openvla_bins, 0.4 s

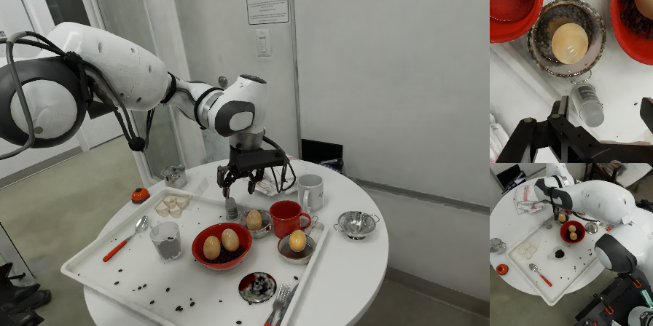R -19 91 903, -10 86 50, -90 13 -41, 70. Camera 620, -13 -88 -46

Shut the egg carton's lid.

103 117 143 137 154 180 211
